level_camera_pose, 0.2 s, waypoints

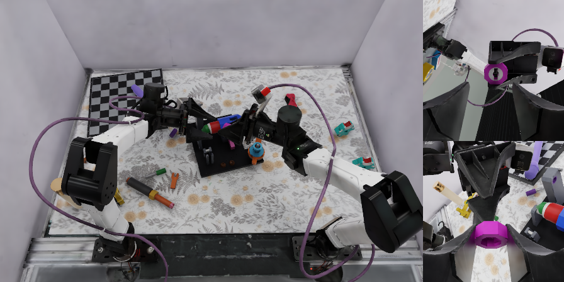R 26 721 476, -89 10 45, 43 53 73, 36. L -21 734 490, 98 20 0, 17 -84 52, 58. Camera 963, -2 86 51, 100 2 0
R507680369411510545543553573036 L495683373598520500517416552058

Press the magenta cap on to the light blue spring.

R506680369411509545543553574022 L491680371598518497517415551058
